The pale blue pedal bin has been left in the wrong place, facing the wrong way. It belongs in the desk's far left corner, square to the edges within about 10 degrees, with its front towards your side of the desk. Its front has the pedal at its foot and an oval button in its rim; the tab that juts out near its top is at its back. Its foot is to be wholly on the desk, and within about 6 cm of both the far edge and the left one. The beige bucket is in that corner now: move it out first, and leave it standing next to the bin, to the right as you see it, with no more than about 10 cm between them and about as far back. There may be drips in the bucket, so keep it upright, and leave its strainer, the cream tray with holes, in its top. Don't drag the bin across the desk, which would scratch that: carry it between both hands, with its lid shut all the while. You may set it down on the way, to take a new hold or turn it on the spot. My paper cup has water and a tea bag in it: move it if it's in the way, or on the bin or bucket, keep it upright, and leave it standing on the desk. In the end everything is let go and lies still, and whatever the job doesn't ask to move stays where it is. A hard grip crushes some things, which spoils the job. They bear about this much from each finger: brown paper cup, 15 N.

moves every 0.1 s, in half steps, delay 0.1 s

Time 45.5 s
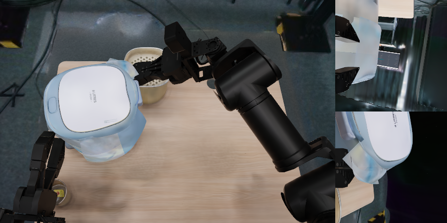C565 R480664349415552502505503600000e578631270 L441663308510498599487401500047e417638166

R469510467496490504500 L524496504504506498500
R469508467496490504500 L524496504504506498500
R469508465496490504500 L524496504504506498500
R467508465496490504500 L524496504504506498500
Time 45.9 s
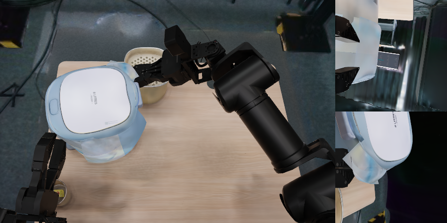C565 R480666349415552502505503600000e578631270 L441666308510499600487401500047e417639166

R467504465496490504500 L524490504504508498500
R469500465496492504500 L524488504504508498500
R469500465496492504500 L522488504504506498500
R469502465496490504500 L522488502504506498500
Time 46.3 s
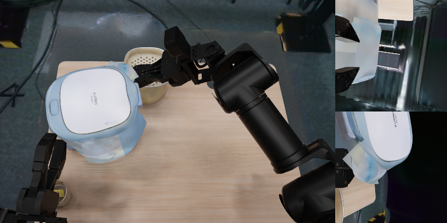C565 R480666349415552503505503600000e577631270 L441666308510498599487401499047e417639167

R471502465494490505500 L522488502504506498500
R471502465494490505500 L522488504504506498500
R471502465494490505500 L522488504504506498500
R471502465494492505500 L522488504504506498500
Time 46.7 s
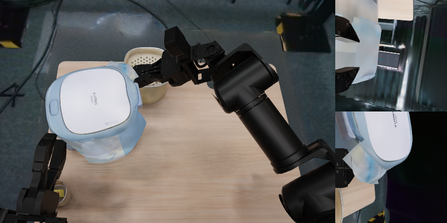C565 R480666349414552502504503600000e577631270 L441666308510498599487401499047e417639167

R469500465494492505500 L522488502502506498500
R469500465496490504500 L522488502502506498500
R469500465496490504500 L522488502504506498500
R469500465496490504500 L522488502504506498500
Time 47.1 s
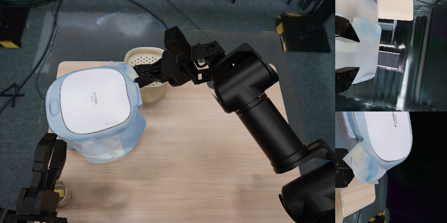C565 R480666349414552502505503600000e577631270 L441666308510498599487401499047e417639167

R471502465494492505500 L522488502502506498500
R471502465494492505500 L522488504502506498500
R469500465496490504500 L522488504504506498500
R469500465496490504500 L522488502504506498500
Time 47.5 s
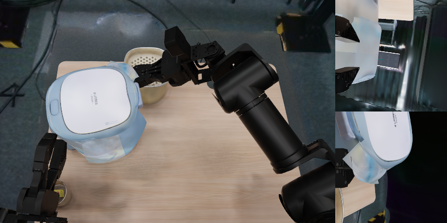C565 R480666349414552503505503600000e577631270 L441666308510498599487401499047e417639167

R471502465496490504500 L522488502504506498500
R471502465494490505500 L522488504502506498500
R471502465494492505500 L522488504502506498500
R471502465494492503500 L522488502504506498500
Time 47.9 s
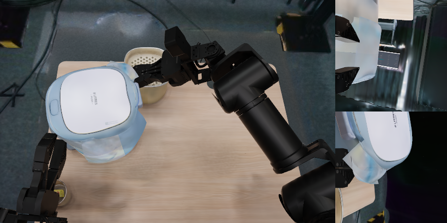C565 R480666349414552502505503600000e577631270 L441666308510498599487401499047e417639167

R469500465496490504500 L522488502504506498500
R469500465496490504500 L522488502502506498500
R471502465496490504500 L522488504502506498500
R471502465494492505500 L522488502504506498500
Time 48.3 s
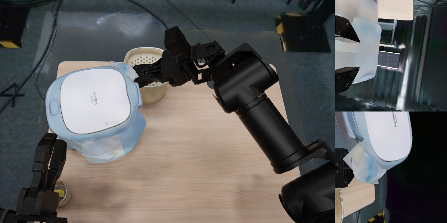C565 R480666349414552502505503600000e577631270 L441666308510498599487401499047e417639167

R471502465494492505500 L522488502504506498500
R471502465496490504500 L522488502504506498500
R471502465496490504500 L522488504502506498500
R471502465494492503500 L522488504502506498500
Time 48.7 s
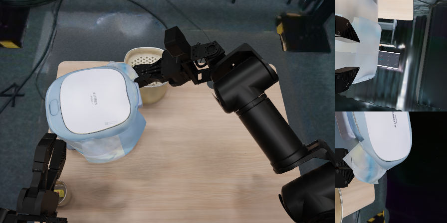C565 R480666349414551502504503600000e577631270 L441666308510498599487401499047e417639167

R471502465494492503500 L522488502502506498500
R469500465496490504500 L522488502504506498500
R469500465496490504500 L522488502504506498500
R471500465496490504500 L522488502504506498500
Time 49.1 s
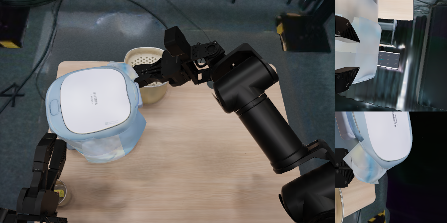C565 R480666349414552503505503600000e577631270 L441666308510498599487401499047e417639167

R471502465496490504500 L522488502502506498500
R471502465496490504500 L522488504502506498500
R486504481494490505500 L508494503504506498500
R500506498494490505500 L494502501504506498500
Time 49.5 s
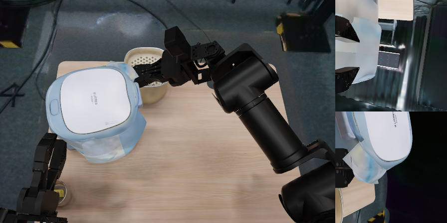C565 R480666349414551501503503600000e577631270 L441666308511497599486401499047e416638166

R518512520501494510500 L482500476505506506500
R536516539505500516500 L467498453507502513500
R557520527504512520500 L451502468505510512500
R560512500504520524500 L439504496503520510500
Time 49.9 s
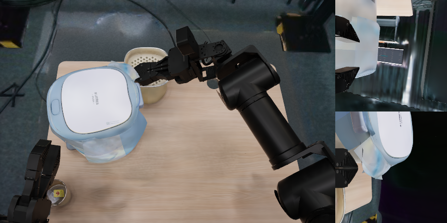C565 R485667353409542501502500600000e577632268 L437666302517493598490401495047e409634167

R555516471502522520500 L437500532503524508500
R548516455500522516500 L449504553498524504500
R532510457499516514500 L459496554500520502500
R532512451499518512500 L467496557500520502500
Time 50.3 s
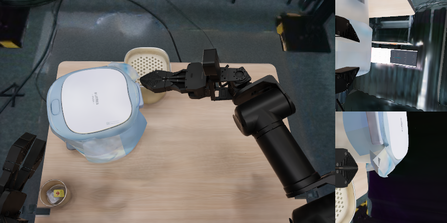C565 R493669347406529515516500599000e586640254 L427666310534494594492400496047e394629176

R531508445501524512500 L472498567498524500500
R529510445501520510500 L472494563500520502500
R524510437499520506500 L480496562500520502500
R522506432500526504500 L490502565498522500500
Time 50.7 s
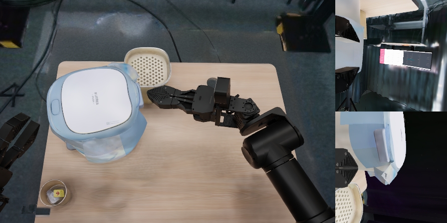C565 R498668338407522531531499595000e593644237 L424666321549495587491400500047e385629191

R517510430498522502500 L488496563500518502500
R509512427496520498500 L494496567500520502500
R506506431495524494500 L505498572498524500500
R502506432495520494500 L501492570500518500500
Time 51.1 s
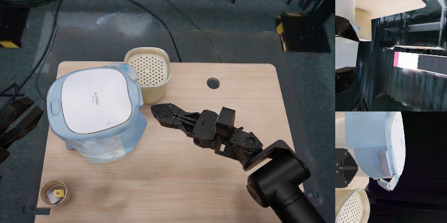C565 R499669325414523546548500588000e599644220 L425666333563497578491400503047e382630209

R496506432493518493500 L508494568500518502500
R492504434491522489500 L519498569500524502500
R489500443493516491500 L512490563500518500500
R483500447493514491500 L514488559500514500500
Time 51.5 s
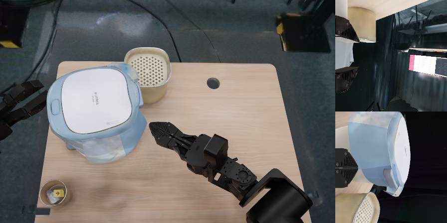C565 R498669314423530557559500581000e601643208 L428666345574498567493400505047e386632229

R484506455491516491500 L521494548500516500500
R478498454491512493500 L521490548500514500500
R485500465491510495500 L512490541500510500500
R485498473493508495500 L504492524
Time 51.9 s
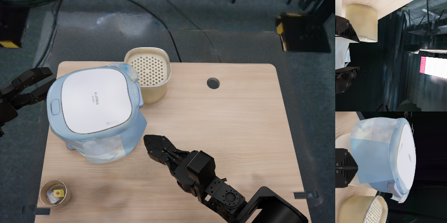C565 R495669307431538562567500574000e598644203 L433666352581499559494400506047e391630245

R486502477493508495500 L495494513
R486498479496506496500 L494498503
R490498483496504498500 L496496502
R493502487496504496500 L498496502
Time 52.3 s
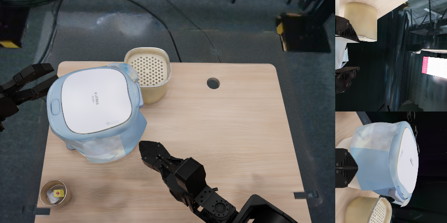C565 R493669303435542564570500571000e595645201 L433666353581499558494400506047e393629249

R493502487496504496500 L498496502
R491498489498504498500
R493498491498504498500
R495502490
